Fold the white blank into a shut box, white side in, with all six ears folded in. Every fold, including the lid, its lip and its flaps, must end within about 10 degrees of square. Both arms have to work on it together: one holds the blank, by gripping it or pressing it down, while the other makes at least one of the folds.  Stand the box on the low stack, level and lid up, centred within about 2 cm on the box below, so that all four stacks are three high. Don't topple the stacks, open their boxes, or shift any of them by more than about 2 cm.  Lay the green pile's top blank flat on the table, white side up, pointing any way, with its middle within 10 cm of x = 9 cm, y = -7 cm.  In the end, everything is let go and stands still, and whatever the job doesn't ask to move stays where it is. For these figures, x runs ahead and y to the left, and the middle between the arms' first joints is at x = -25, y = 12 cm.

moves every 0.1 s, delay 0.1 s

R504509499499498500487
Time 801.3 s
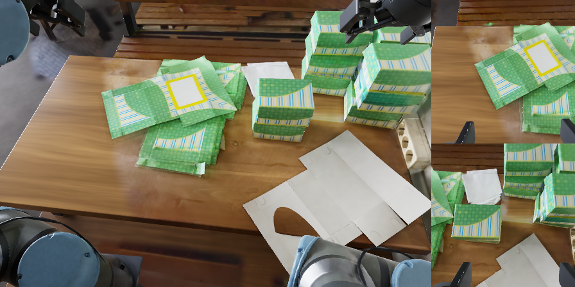C554 R566585362503587549600501494088 L422587376506588547600499491087

R508519498498497499486
R517538496497493498487
R522549496496491497500
R527559495495489497500
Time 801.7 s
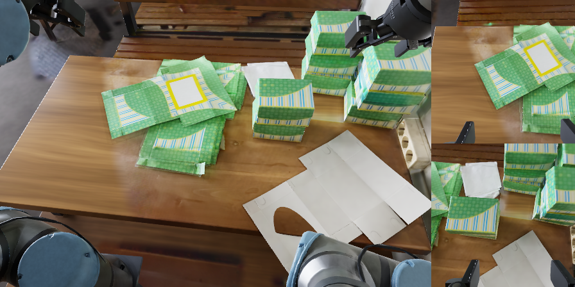C554 R570594361501588547600499499074 L422587376506588547600499491087

R527561495495488497500
R529564494495488497500
R529564494495488497500
R529563494494488497500
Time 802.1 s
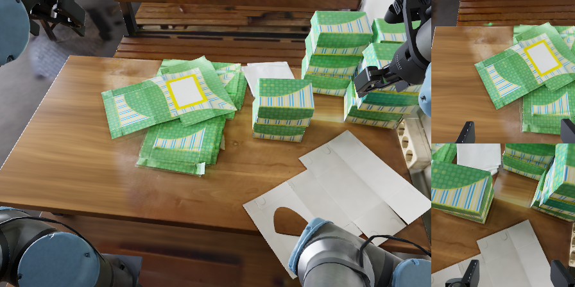C554 R580616359498591541599496514074 L422587376506588547600499491087

R528564494494488497500
R529564494494488497500
R529565494494488497500
R529564494494488497500
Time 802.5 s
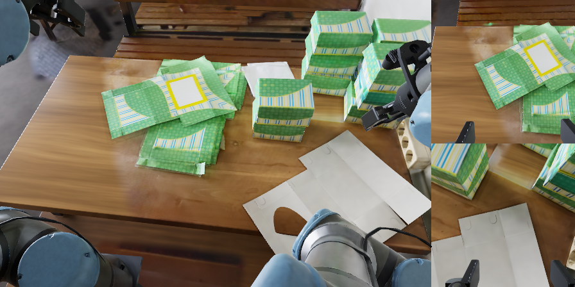C554 R590640357496594534595494529074 L422587376506588547600499491087

R528564494494488497500
R525556495495490498500
R522549496496491498500
R516535497497494498500
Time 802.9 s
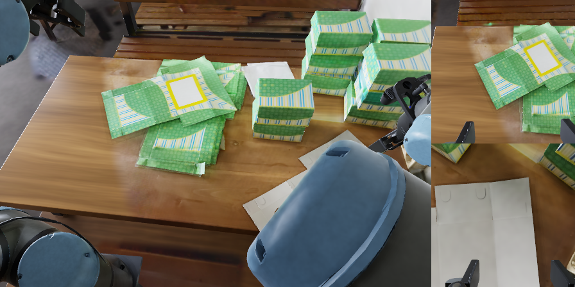C554 R600661355495596526590493543074 L422587376506588547600499491087

R512526497498495499500
R506511499
R503505499
hold
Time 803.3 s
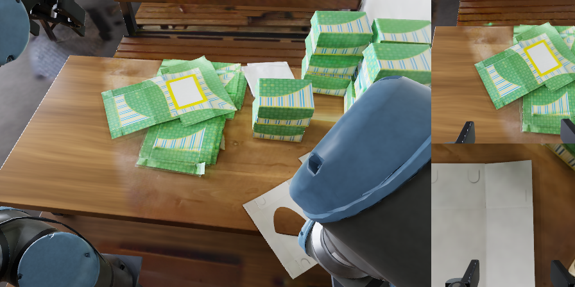C554 R604670354494597524587493548074 L422587376506588547600499491087

hold
R501505500498500498500
R502510501496500497500
R504521501492501495500
R505528501489501495500
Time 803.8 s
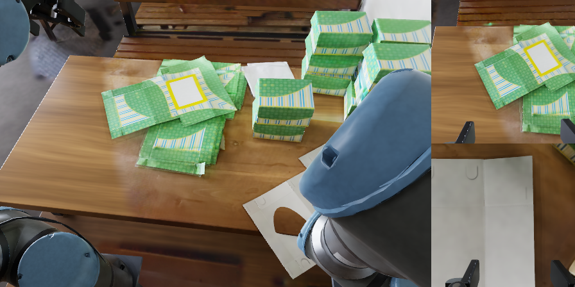C554 R604672354497598521587493548074 L422587376506588547600499491087

R507534501487501493500
R507535502487501493500
R505532501492501495500
R501530501496501498500
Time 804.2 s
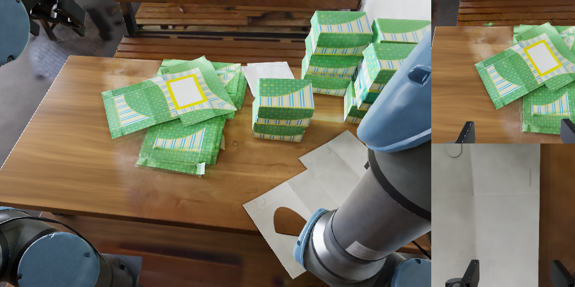C554 R606684354505600506587493548074 L422587376506588547600499491087

R493517496498500503494
R486507493497500505494
R482498490496500507494
R483498491497500507500
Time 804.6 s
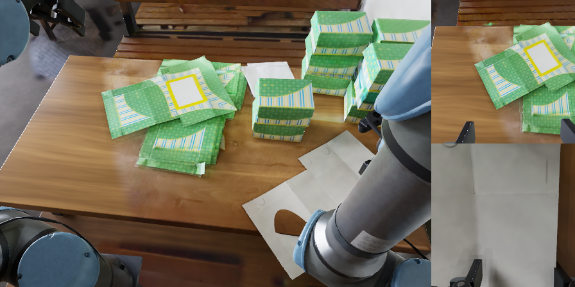C554 R603690353502600501588498548069 L422587376506588547600499491087

R483498491496500507500
R483498491497500507500
R483498491496500507500
R483498491497500507500
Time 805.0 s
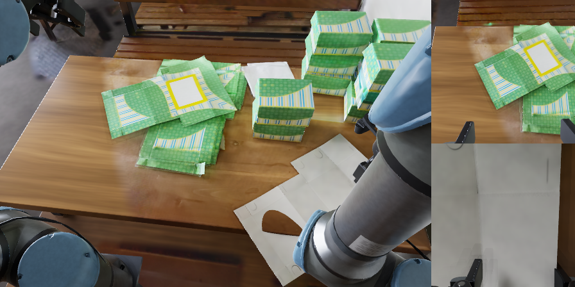C554 R597689349493600497588508548068 L422587376506588547600499491087

R492498496497500505486
R502497502499500502486
R509497506500500500472
R508498504500500500484
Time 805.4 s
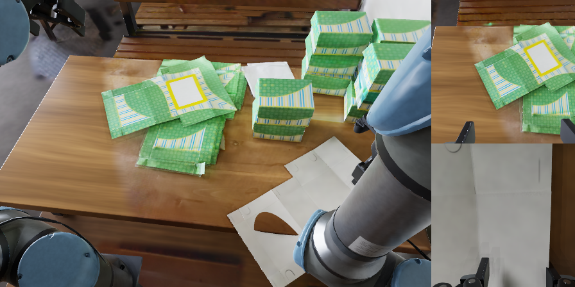C554 R595689348487599494587514547055 L422587376506588547600499491087

R505497502500500500460
R503496501500500500460
R501493500500500500460
R501490500500500500461
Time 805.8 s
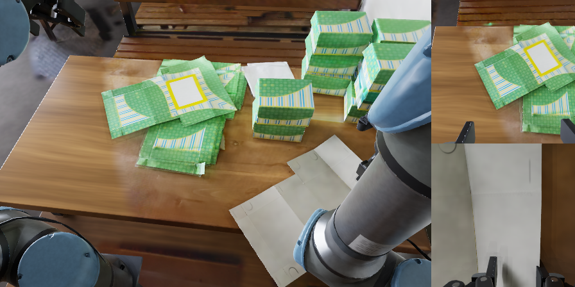C554 R596688349487599494587514547038 L422587376506588547600499491087

R500487500500500500464
R498485499500500500468
R495485498500500500472
R493485497500500499476
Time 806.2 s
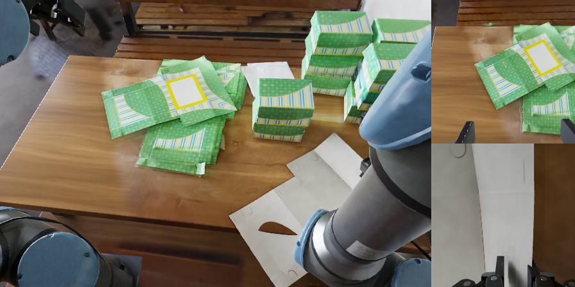C554 R596683348487599494587515547022 L422587376506588547600499491087

R491488496500500499481
R490488495500500500485
R488491494500500500490
R487493493500500500495
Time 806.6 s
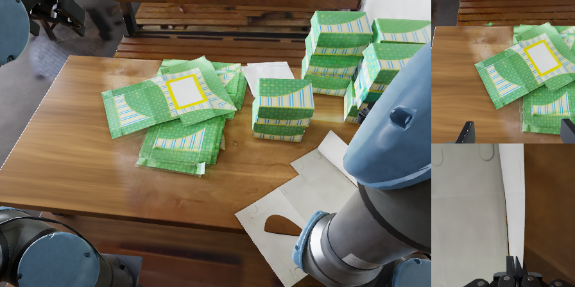C554 R592679347487599494587514547004 L422587376506588547600499491087

R488496493
R489496493
R493498496
R496499499
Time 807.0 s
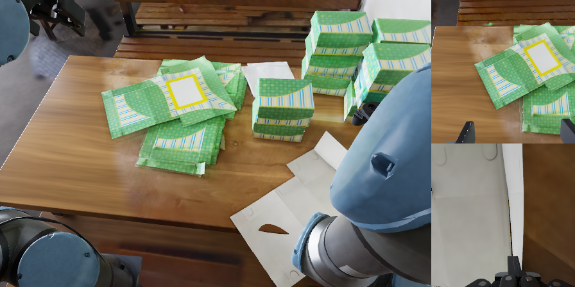C554 R588677344487599494587514547002 L422587376506588547600499491087

hold
hold
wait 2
R497503497505503489498
R493506494509506479498
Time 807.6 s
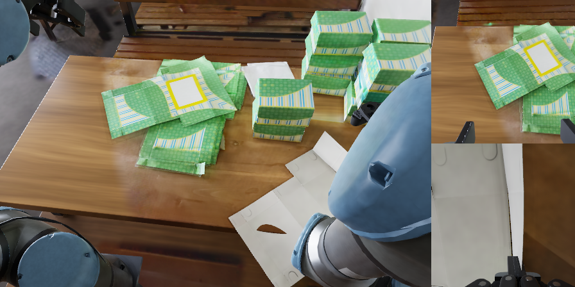C554 R588677344488599494587513547002 L422587376506588547600499491087

R493497492512508472498
R496485493512508474498
R497475492513509472498
R494473490513510470498
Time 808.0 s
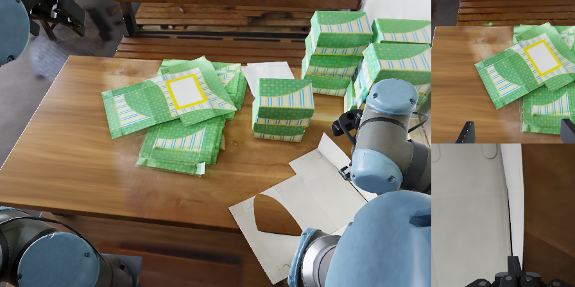C554 R586675342520598508590478538002 L422587376506588547600499491087

R490475490513511467498
R488477490512511466498
R485482492511511466498
R483483494510511466498
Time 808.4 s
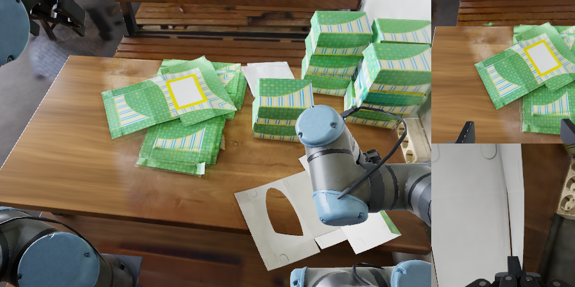C554 R583667339554582516579443522002 L422587376506588547600499491087

R480488496508510467498 L508507496501503499460
R479491497507509469498 L517515492502506498460
R481495499505507474498 L534529483503513497460
R484497500504506478498 L545538478504517496460
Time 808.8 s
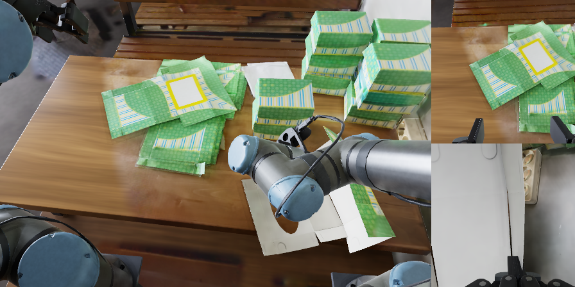C554 R576662337587547513547412504003 L426590374509587548599497486064

R488499500502504485498 L555545473505521495460
R491500500502502489498 L558547472505522494460
R499500501500501499498 L560547472505523494470
R505500502499500505498 L560547472505523494484
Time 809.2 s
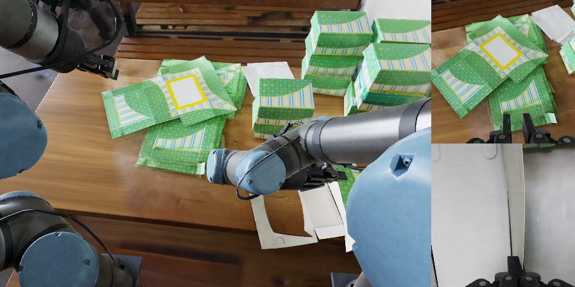C554 R571662336595530510530405500002 L445606365527583549592493461010

R514500502498501517498 L561546473506522495500
R519501501498502523498 L562546474506522495500
R523505501497503531498 L563545475506522494500
R524508501497503533498 L563544476505522494500
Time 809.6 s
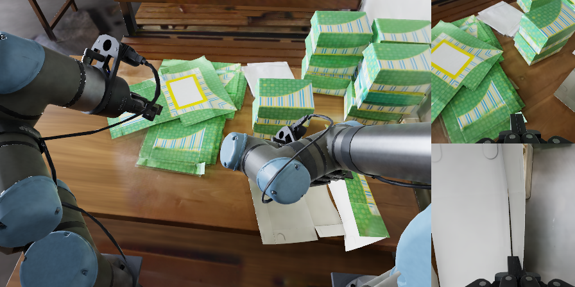C554 R575662337589545508545411501002 L464621357543578545579491439000

R523513500497503535498 L565544476505522494500
R522515500497504535498 L566544477505522495500
R520520498498504536498 L566543478505522495500
R518522497498504536498 L567542479505522495500
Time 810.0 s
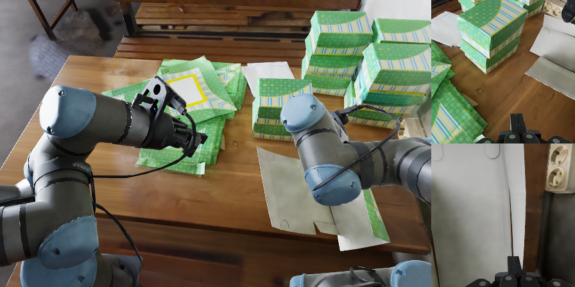C554 R584667337557582502582443501002 L490639347563570534556490417000

R514523497499503532498 L568541480505522495500
R511522498499503529498 L569540481506523495500
R506519497500503522498 L570538483506523495500
R504515497500503518498 L572537485506523495500
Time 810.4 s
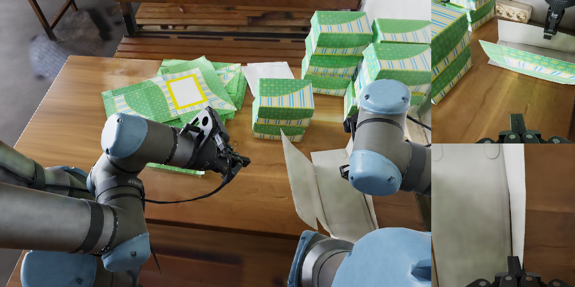C554 R589675336521598499598479498002 L515653341575564519530494405000

R501508498500501509498 L573534487505522495500
R501503499500500504498 L574532489505522495500
L558515494503514497500
L543499498502506499500
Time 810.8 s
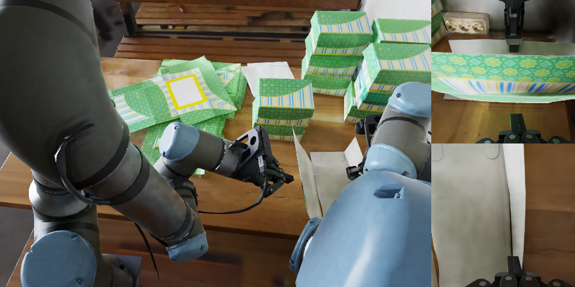C554 R590678336509600499599491496002 L542665336581558502502499400000

L529488500
L528489500
L525492500
L524493500
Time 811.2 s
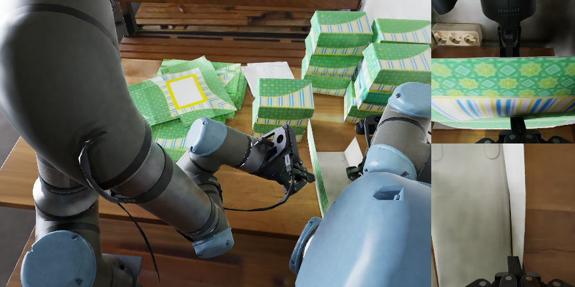C554 R590678336509600499599491496002 L553663336581558500500500400000

L520496500
L517498500
L511500500
L507500500
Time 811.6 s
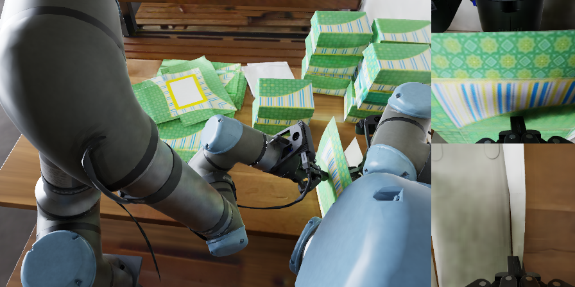C554 R590678336509600499599491496002 L560661336582558500500500400000

L489500498
L474499496
L456497494
L449495493
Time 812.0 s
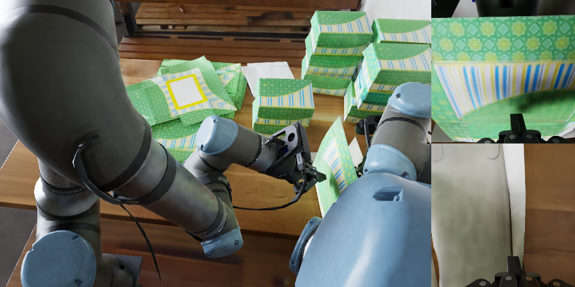C554 R590678336509600499599491496002 L555661335581558500500500400000

L455495494
L466496496
L484498499
L493498500
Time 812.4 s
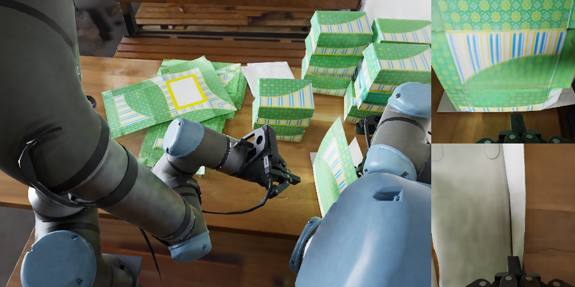C554 R590678336509600499599491496002 L541660334581558500500500400000

hold
hold
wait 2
R500500504500491500498 L489495501499499497540
R499500508500481500498 L479490502498497495540
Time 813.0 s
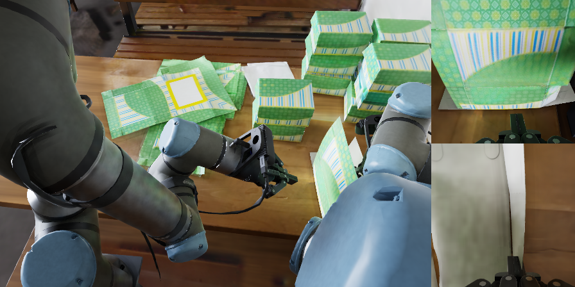C554 R590678336509600499600491497002 L540659334582558500500500400001

R497500515500466500498 L483481495496495491538
R496499518500458500498 L497475487495495490526
R491500521500448500498 L508470480494494487515
R488500521500444500498 L509468479494494486500
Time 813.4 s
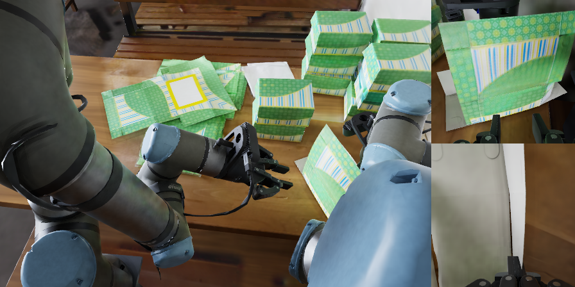C554 R588678341509600503592491539002 L536652331587548502505495400038

R482500519500441500498 L511466479494493485500
R481499516500442500498 L511467481494493486500
R479499511500445500498 L512473483494493487500
R480499508500449500498 L510478486495494488500
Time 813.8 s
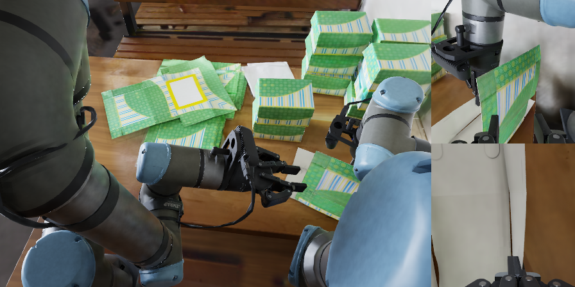C554 R582678347505600508543491590002 L540640324594532507512486402040

R483499504501460500498 L508490489496495491500
R487500502501468500498 L506496492497496493500
R493500501500483500498 L521507498498498496500
R497500501500493500498 L537512504
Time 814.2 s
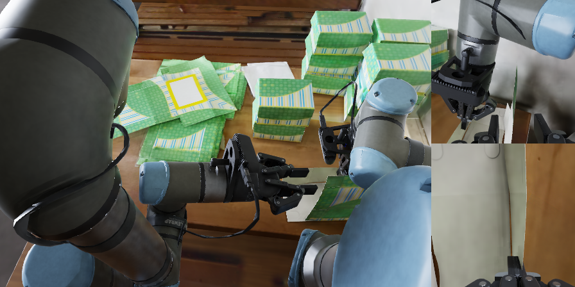C554 R576678348500600509495491599002 L543636320597521512516480403040

L544511506499500500488
L538506505500500501488
L521502502500500501461
L509502501500500500472
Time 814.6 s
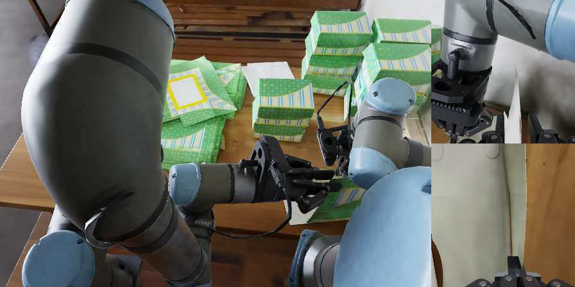C554 R576678348500600509492491599002 L557639322597520512516479404027

L500502500500500500474
L500501500500500500488
hold
hold
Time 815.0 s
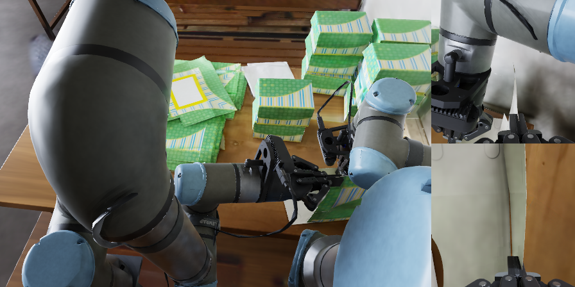C554 R576678348500600509492491599002 L558639322597520512516479404002

hold
hold
hold
hold
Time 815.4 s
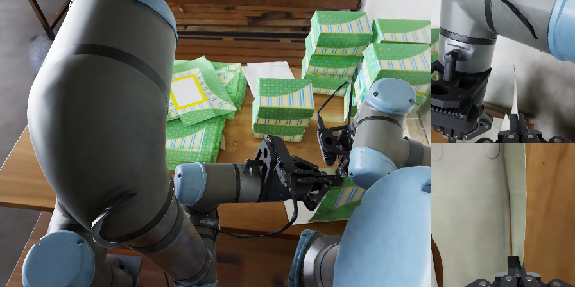C554 R576678348500600509492491599002 L558639322597520512516479404002

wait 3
L500501501490500499498
L500501502481500498498
L500502504466499497498
L500503504459499496498
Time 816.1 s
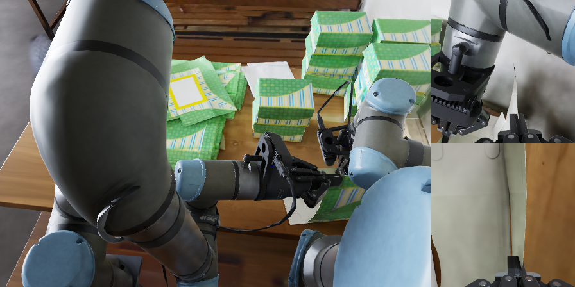C554 R576678348500600510492491599002 L558639322597521509516464408002

L500504505451498495498
L500505505450498495498
L500505504450498495498
L499506503451499495498
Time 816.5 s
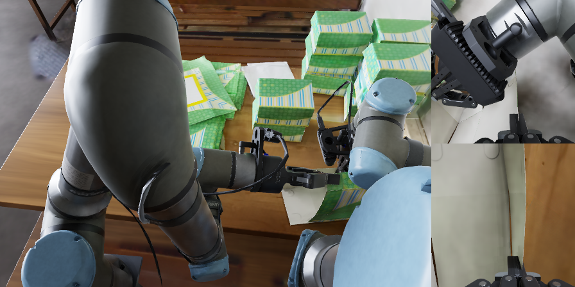C554 R576678348500600510492491599002 L558640324598518500514423438002

L499506502457499495498
L500505502463499496498
L500503501476499497498
L500501501486500498498
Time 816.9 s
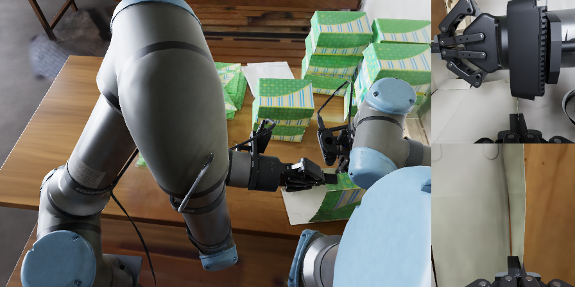C554 R576678348500600510492491599003 L558643324599510493510401493002

L500500500495500499516
L500499501498500500516
L500499500500500500516
hold
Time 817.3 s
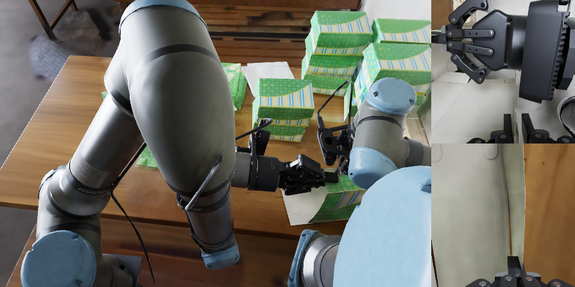C554 R576678348500600510492491599003 L557643324599509493509400502014

hold
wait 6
L493499499
L486499499
L487499499
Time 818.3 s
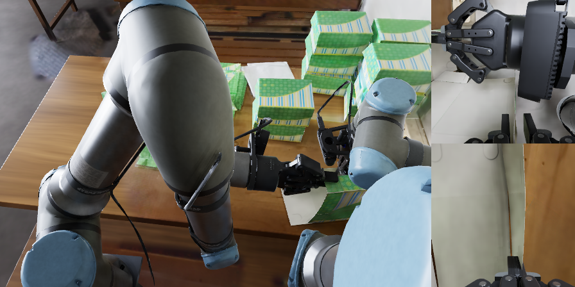C554 R576678348500600510492491599002 L557643324599509492509400502018

L494500500
hold
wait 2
L484496498
L469491497
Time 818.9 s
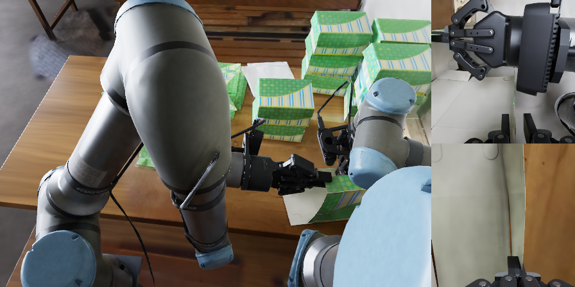C554 R576678348500600510492491599002 L554642324599509493509400501018

L474489497517505504482
L492491499535511508482
L504491499548516510483
R500500500500499500498 L504491500548516511500
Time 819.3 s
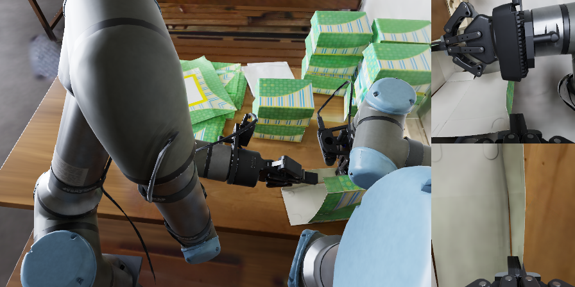C554 R576678348500600510492491599002 L547639323598518488514404474001

L503491500548516511500
L503491501548515511500
L504491500548516510500
L504491500548516510500
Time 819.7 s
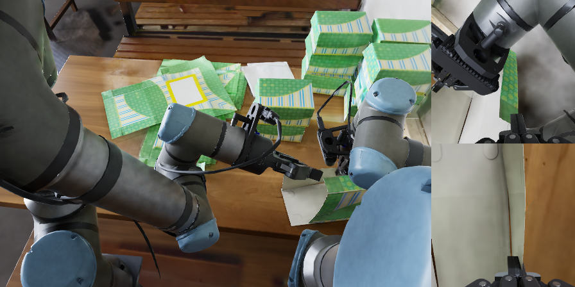C554 R576678348500600509491491599002 L547637324592537486516433427000

R499500500500499500498 L504491501548516511500
L503491501547515511500
L515502502530509507500
L526514503513504503500
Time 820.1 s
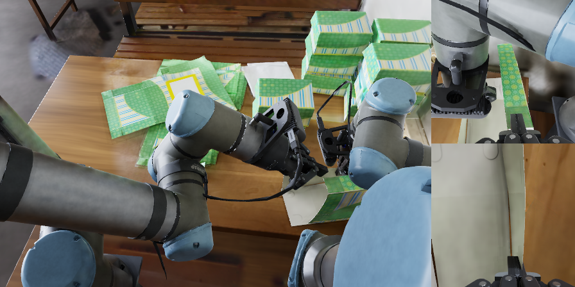C554 R576678348500600509491491599002 L549633325583556498502494400000

L522527502
L508531499
L498530498
L499527499
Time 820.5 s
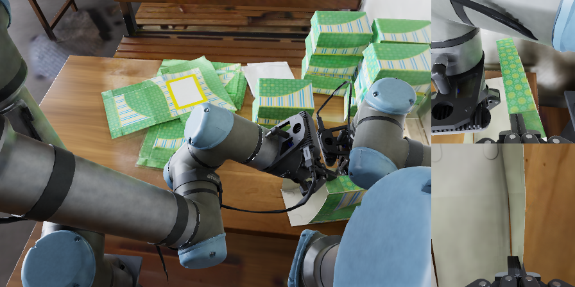C554 R576678348500600509491491599002 L555642325582557500500500400000

L502522500
L504519500
L507513501
L510508501
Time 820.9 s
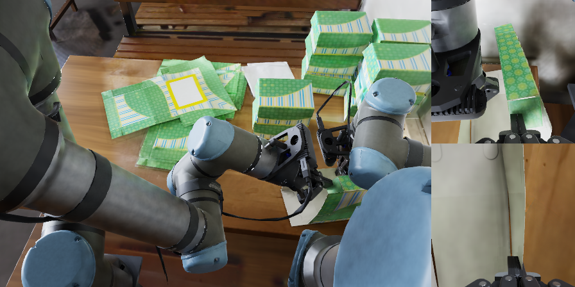C554 R575678348500600509491491599002 L555648325582557500500500400000

L508503501
L505502500
R503500500500506500498 L481499503
R505500500500512500498 L461498507
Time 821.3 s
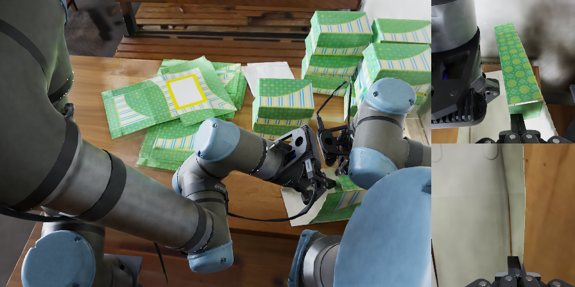C554 R575678348500600510491491599002 L557650326582558500500500400000

R508500500500518500498 L452507510
R510500500500520500498 L460519509
R507500500500514500498 L477518505
R504500500500507500498 L490509502
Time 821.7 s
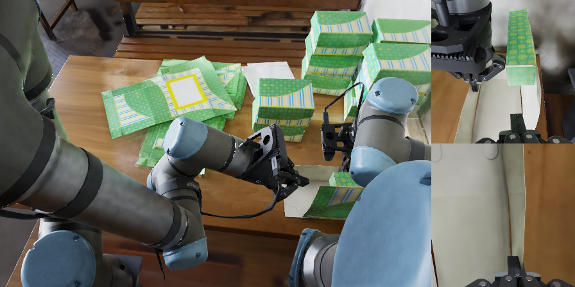C554 R578678348502600509509491599002 L544652328582557500500500400000

hold
hold
hold
R504500500500509500498 L493516485
R508500499500518500498 L487531471
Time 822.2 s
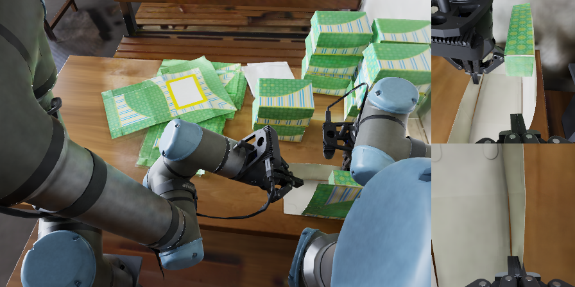C554 R578678348502600509515491598002 L541655329582557500500500400000

R507500499500516500498 L502540471
R504500499500507500498 L524536485
L530524507
L520515520
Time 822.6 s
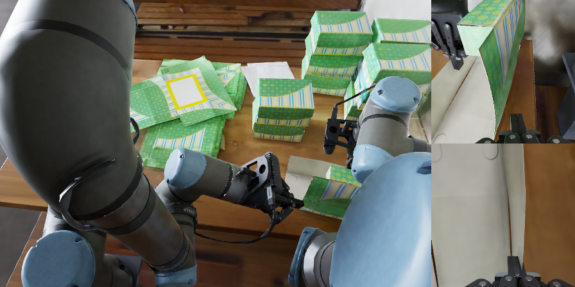C554 R580678348503600509530491595002 L544667321582558500500500400000

L508506525
L504506519
L505503514
L508502514
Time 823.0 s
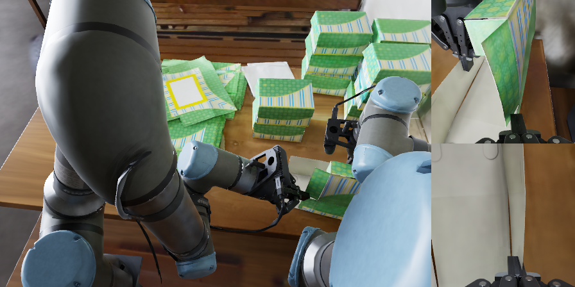C554 R580678348503600509530491595002 L548669328582557500500500400000

L513500512
L515499511
L515499507
L513500504
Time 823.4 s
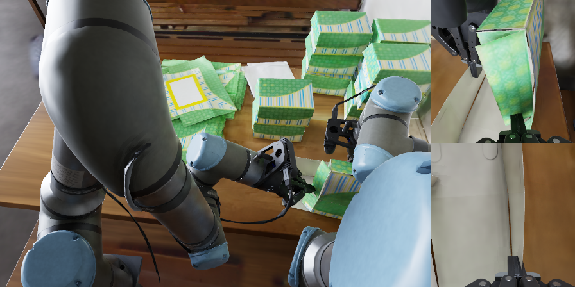C554 R581678348503600509530490595002 L553669333582558500500500400000

L507502500
L503502499
L481499500
L463497502
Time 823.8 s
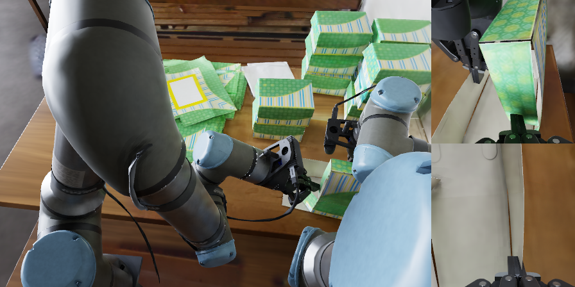C554 R581678348503600509530491595002 L555669333582558500500500400000

L459515491
L470536480
L495538483
L513523497
